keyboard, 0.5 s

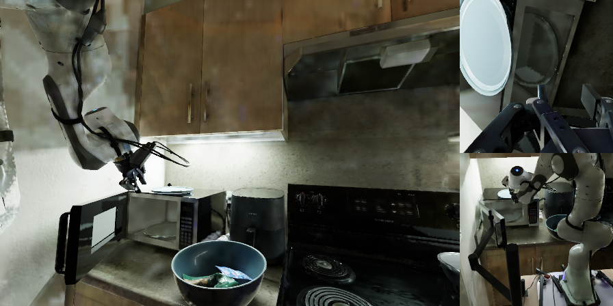R -373 94 785, 14 75 64, -9 66 -75, 44. Camera 423, 0 -7 100, 100 -2 0

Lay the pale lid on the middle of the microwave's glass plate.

> d17 f1 w30 i5 e2 l1 x1
